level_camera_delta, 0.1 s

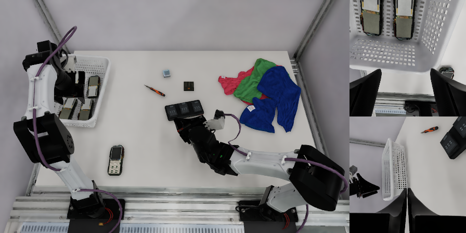R 4 792 448, -30 26 92, 40 91 -13, 0. L -393 787 535, -3 96 29, 100 2 5, 74. Camera 964, -1 86 50, 100 1 0

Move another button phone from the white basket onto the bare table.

R500500500500500500500 L491523521505507499499
